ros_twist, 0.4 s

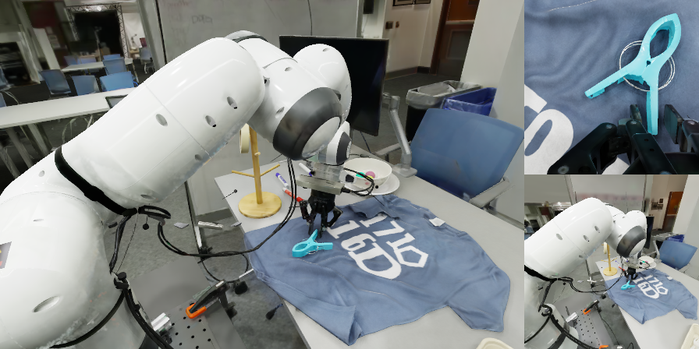R 556 177 26, -38 -17 -91, -43 90 1, 30. Camera 87 -339 619, 44 76 -48, 84 -53 -7

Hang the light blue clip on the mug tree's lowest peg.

twist: {linear: {x: -0.001, y: 0.000, z: -0.005}, angular: {x: 0.00, y: 0.00, z: 0.00}}
gripper: {position: 0.031}
